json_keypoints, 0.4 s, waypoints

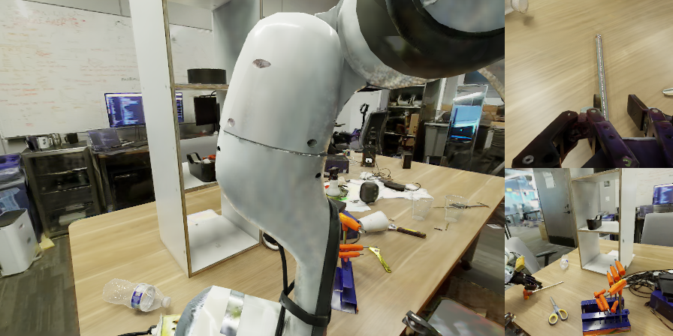R 439 276 47, 64 -35 -68, -48 -88 1, 30. Camera 80 429 587, 78 -55 -29, -58 -82 -1
{"arm": {"points": [362.5, 318.4, 128.5, 451.3, 298.3, 46.3, 427.2, 254.0, 46.7]}}

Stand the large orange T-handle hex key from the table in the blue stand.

{"arm": {"points": [375.9, 318.8, 104.0, 463.8, 300.3, 20.6, 440.0, 255.6, 20.7]}}
